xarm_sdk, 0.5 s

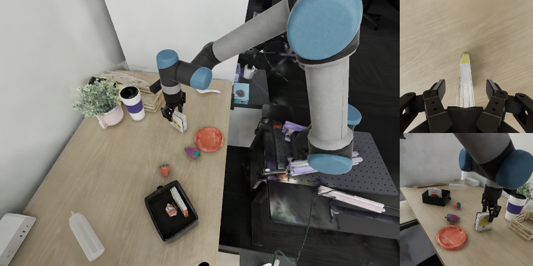R 609 -73 91, 0 0 -100, -47 -88 0, 62. Camera 427 506 766, 7 -58 -81, -99 -12 0
arm.set_servo_cartesian([608.8, -73.4, 90.7, -179.9, 0.3, -28.1])
arm.set_gripper_position(616)

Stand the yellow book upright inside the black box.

arm.set_servo_cartesian([607.9, -73.1, 89.2, -179.9, 0.2, -27.6])
arm.set_gripper_position(0)
